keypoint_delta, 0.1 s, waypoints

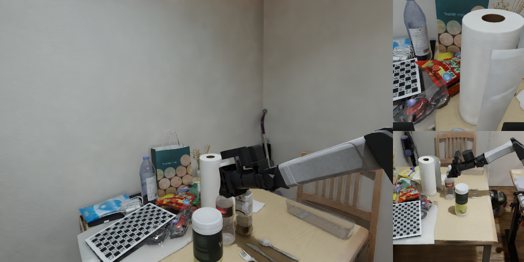R 87 320 649, -47 35 81, 86 0 50, 26. Camera 518, -1 14 99, 100 4 0

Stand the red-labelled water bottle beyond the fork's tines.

R499509501521497513477498487
